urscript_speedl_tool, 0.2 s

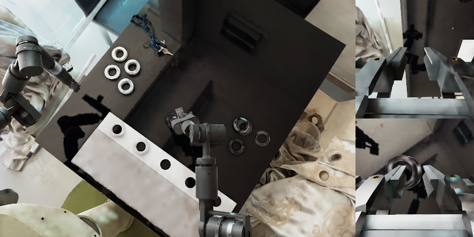R 7 1169 232, -13 93 33, 94 0 35, 28. L -425 1089 347, 2 100 -6, 82 -4 -57, 29. Camera 1202, 0 98 19, 100 0 0

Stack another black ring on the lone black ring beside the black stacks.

speedl(in_tool([0.005, -0.006, 0.016, 0.01, -0.03, 0.00]), a=5) # right
rq_move(153) # right
speedl(in_tool([0.000, 0.000, 0.000, 0.00, 0.00, 0.00]), a=5) # left
rq_move(156) # left
